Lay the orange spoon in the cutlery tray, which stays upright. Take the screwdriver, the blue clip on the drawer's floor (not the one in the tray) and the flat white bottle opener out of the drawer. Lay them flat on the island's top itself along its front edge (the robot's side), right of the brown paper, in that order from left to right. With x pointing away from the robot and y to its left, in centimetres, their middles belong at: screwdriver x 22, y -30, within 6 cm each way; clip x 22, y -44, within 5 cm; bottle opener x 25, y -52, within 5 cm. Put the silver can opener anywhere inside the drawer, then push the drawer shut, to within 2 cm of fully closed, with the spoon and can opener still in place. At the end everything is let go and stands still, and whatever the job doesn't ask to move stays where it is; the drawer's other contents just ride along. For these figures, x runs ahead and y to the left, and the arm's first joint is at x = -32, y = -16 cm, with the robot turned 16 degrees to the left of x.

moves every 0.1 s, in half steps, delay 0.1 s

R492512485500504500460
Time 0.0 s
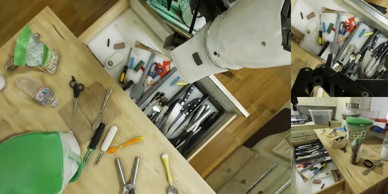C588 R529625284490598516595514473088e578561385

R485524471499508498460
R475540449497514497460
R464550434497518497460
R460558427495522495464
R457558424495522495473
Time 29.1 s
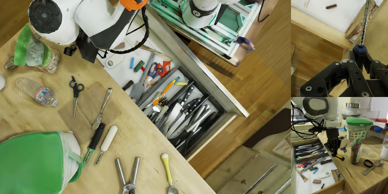C588 R436681311485597519461512409021e538560350

R463540430496524505490
R469544440498516506490
R472544451499510504490
R476540460499506504490
R478536467
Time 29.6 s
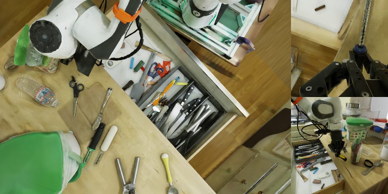C588 R433685305483596521452511413021e531563347

R479534469
R479536471495504503490
R479538471493502502490
R479538469493502502490
R479536469493502502490
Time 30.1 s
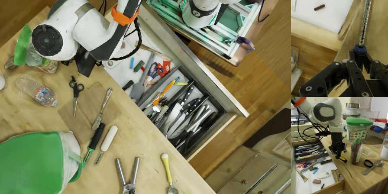C588 R432688306484596522452512413021e529564347

R482530468495502503490
R482526468495502503490
R482522466495504503490
R482520466493504502490
R482520466493504502490
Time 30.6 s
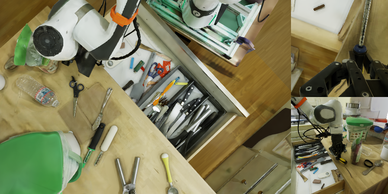C588 R432690306484596522452512413021e527565346

R484520467493502502490
R488520470495502503490
R491516479
R494508490
R499504498
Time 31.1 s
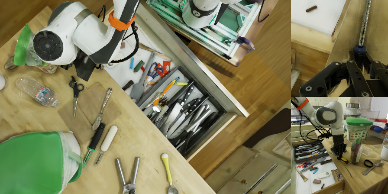C588 R430692302483596520451509413021e525566345

hold
R503504503
R503504503
R503504503
R503504503
R503504503
R503504503
R503504503
R506488500501500498516
R509474496501500498516
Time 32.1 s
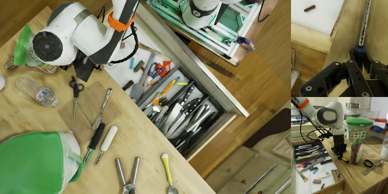C588 R429692302482596520451509413021e525566345

R514458494501492498516
R519440493501486496509
R536426497500470492500
R552416506501458490500
R577422523502448486500
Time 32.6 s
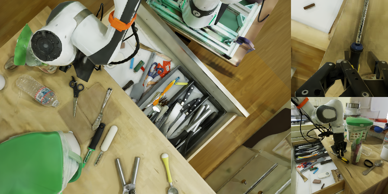C588 R430689300481597518458509410037e527565345

R593432538502444486500
R607452548502442486500
R612468552500442485500
R609488549499442487500
R603502547499442489500
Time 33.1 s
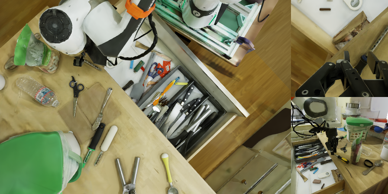C588 R443683304485598513490512401037e540560349

R589520539498440491500
R578532532500440492500
R564544524500440492500
R556552513500442492500
R548560505498442493500
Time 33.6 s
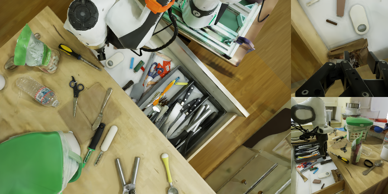C588 R457691309487599509527512404037e547558351

R542568499498442491500
R539576494498440491500
R535580493500440492500
R535580493500440492500
R535580493500440492500
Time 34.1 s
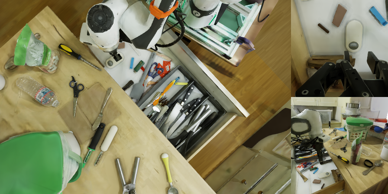C588 R465706309490599505559510420037e540559349

R540576497498440491500
R544574498498440491500
R549568501498440491500
R549560503496442491500
R536540506498456493500
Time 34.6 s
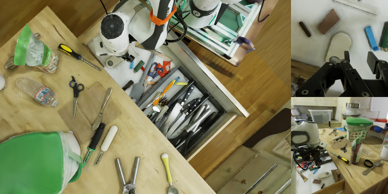C588 R475721308496600501584504445037e529564347

R529532506495462495500
R524524504495466496500
R522520504495468496500
R519518505494472498500
R512510503496476499500
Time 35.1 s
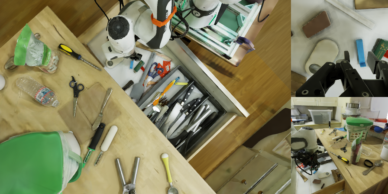C588 R482729308501600499593499464037e523567346

R508508502496480499500
R503506503496480501500
R503506503494480500500
R503506503494480500500
R503508505494482500500
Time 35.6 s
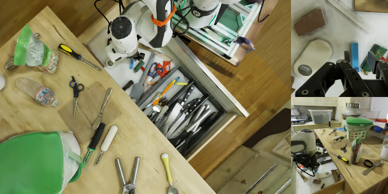C588 R485733308502600496596497474037e519569346

R501504504496484501500
R497500503496488501500
R495494503498492501500
R491490504498494501500
R491488502498494501500
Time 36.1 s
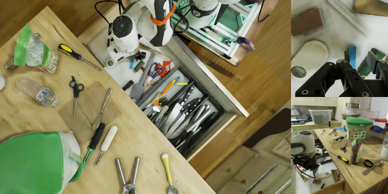C588 R486735308503600495598496479037e517571346

R491488502499494502500
R491490504
R493490502
R494490500
R496492501
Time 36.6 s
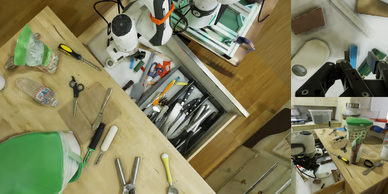C588 R486735308503600494598496481037e517571347

R498494501
R499496504
R503498503
R503500503
R505500504
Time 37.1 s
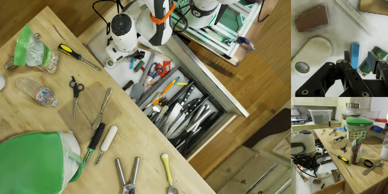C588 R484734308502600494598497482037e517570347

R503500503
hold
hold
hold
hold
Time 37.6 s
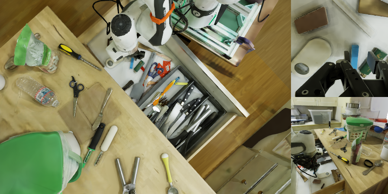C588 R485734309503600494598496482037e518570347

R500506500500500500493
R499512504500498500493
R499514504500498500495
R496518505
R497524503498496499500
R497526503
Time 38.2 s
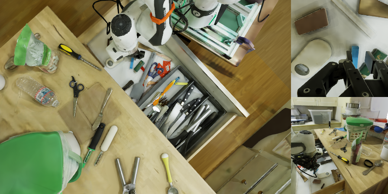C588 R485734309503600495598497482030e518570347

R496530501
R495534496
R493532494
R492536492
R491538489
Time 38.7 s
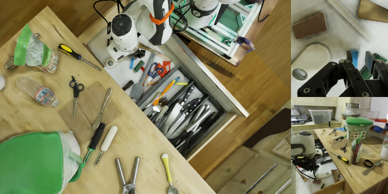C588 R486736311503600496598496483030e516571346

R490536491
R491536489
R488538490
R488536490
R488536490
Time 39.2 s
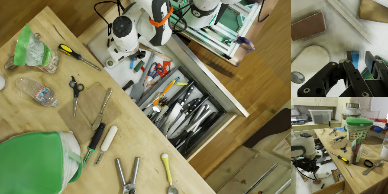C588 R486739310504600495598496483030e514573344

R490538491
R490536491
R490538491
R490538491
R492540492
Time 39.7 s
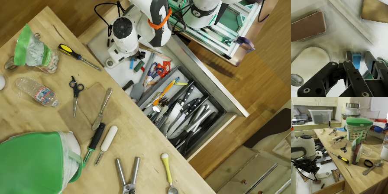C588 R485741310503600495599496484030e512575342

R500500500500500500500
hold
hold
hold
hold
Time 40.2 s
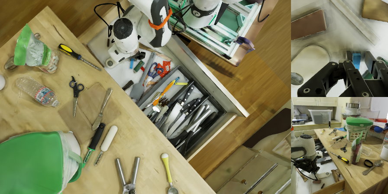C588 R486741310503600495599496485030e513575341

hold
hold
hold
hold
hold
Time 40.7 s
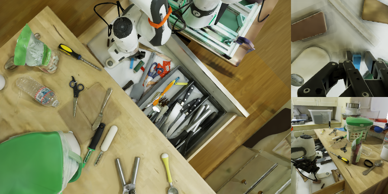C588 R485741310503600495599496484030e512575342

hold
hold
hold
R498502499500500500470
R498502499500500500470
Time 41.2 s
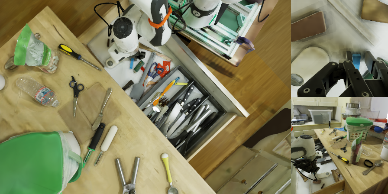C588 R486741310503600495599496484029e512575342

R498502499500500500473
R498502499500500500483
R498502499500500500488
R498502499500500500488
R498502499500500500488
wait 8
R500486500
R500472500
R495442505502504501490
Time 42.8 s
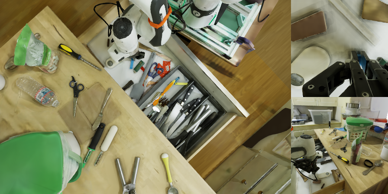C588 R485741310503600495599496484013e513574343

R487412511505508504490
R466382524509516505490
R454364537511524507490
R438360551511530507490
R429364563508534508490
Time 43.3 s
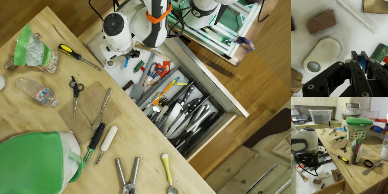C588 R479727310503600498596497473013e523567350

R419372567506536508490
R412378563502536509490
R410382556498534508490
R409382552496534507490
R410380548493532504490
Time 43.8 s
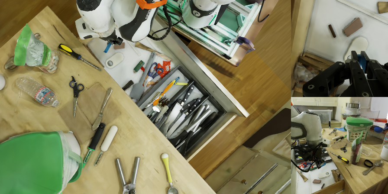C588 R462704321498600501586503449013e540559353

R412378542491530504490
R413384530489526503490
R414392520489524503490
R416420504490520499490
R417446494488520497490
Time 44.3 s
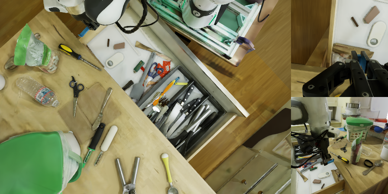C588 R444683329494600499574503433013e546558354

R415482479489520495490
R411512469489518493490
R413538463492516492490
R418552467494514492490
R435548472496510493490
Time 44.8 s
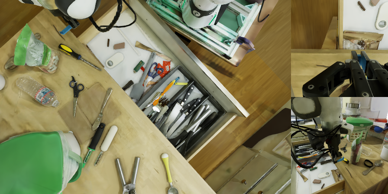C588 R430679327495600495566500425013e537560356

R451548474497506495490
R465544478
R474540480
R478534483498502499490
R481530486
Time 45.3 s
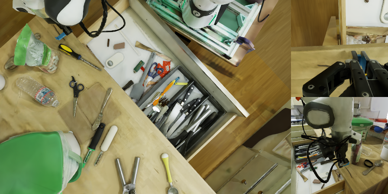C588 R424687325499600494563496422012e525565357

R483526487
R484526489
R487526488
R487526488
R489522489
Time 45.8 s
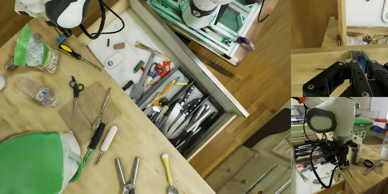C588 R423691324499600494562496422012e522566357

R488516490
R488512490
R488508490
R490508491
R490508491
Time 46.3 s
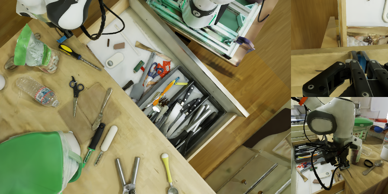C588 R423693324499600494562496422012e521567357

R492508492
R495508495
R497508497
R501508498
R500508500
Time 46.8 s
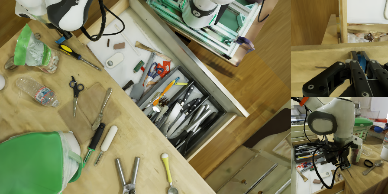C588 R421693323498600494563497422012e521567356

R502508501
R502492501501500498540
R501478502501500498540
R509456505500500500540
R517436507501500498540
R545430510501500498538
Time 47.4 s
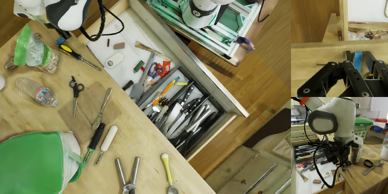C588 R420691323497600494563497422035e522567356

R571426513499500498530
R597444510498502499521
R620464510498500499513
R623494505498500501500
R618516499
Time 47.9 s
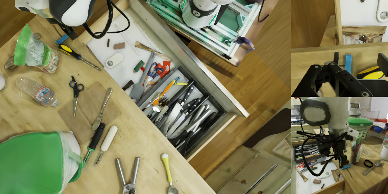C588 R429684323497600494561497421069e530562356

R602540493496498505500
R586556488496498505500
R571566484496500505500
R559570481496502505500
R552574477496504505500
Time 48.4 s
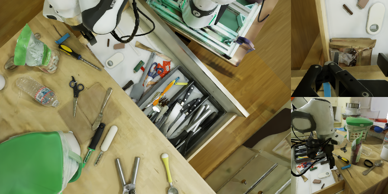C588 R442694321494600493561498421069e536560354

R546578475496504505500
R544580477
R543582479
R545580479
R545580481498504501500
